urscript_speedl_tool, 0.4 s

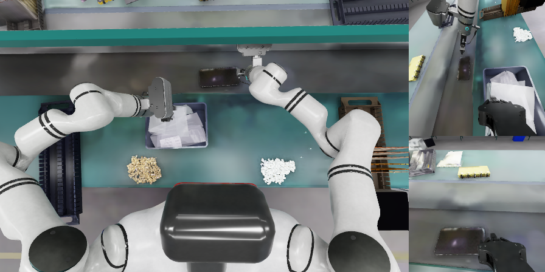R 140 783 352, -3 88 48, 100 -1 7, 0. L -122 705 183, 38 90 20, 5 19 -98, 1. Camera 822, -2 99 12, 100 2 0

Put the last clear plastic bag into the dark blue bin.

speedl(in_tool([0.000, 0.000, 0.000, 0.00, 0.00, 0.00]), a=5) # right
rq_move(255) # right
speedl(in_tool([0.001, -0.001, -0.003, 0.01, 0.00, 0.00]), a=5) # left
rq_move(255) # left
